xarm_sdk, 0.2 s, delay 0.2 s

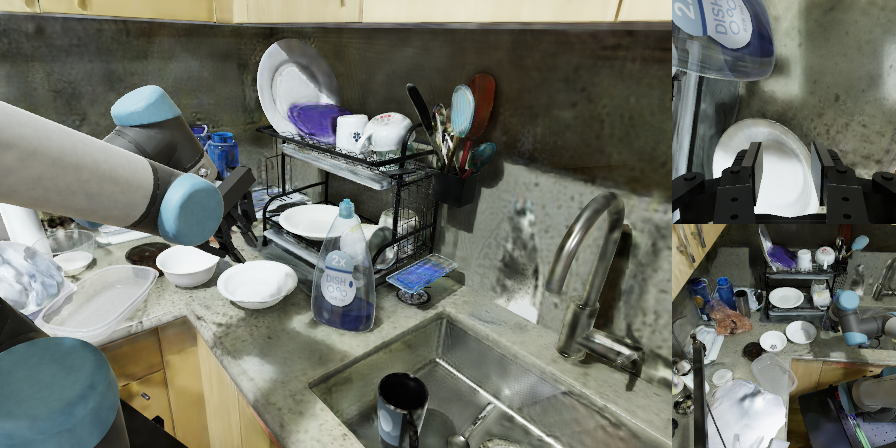R 331 191 206, 48 1 -88, -86 -21 -47, 30. Camera -8 -398 552, 63 66 -41, 73 -68 3
arm.set_servo_cartesian([330.9, 191.1, 205.9, -152.0, -5.5, -79.0])
arm.set_gripper_position(300)

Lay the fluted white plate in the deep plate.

arm.set_servo_cartesian([324.3, 299.3, 129.9, -138.1, -0.9, -97.7])
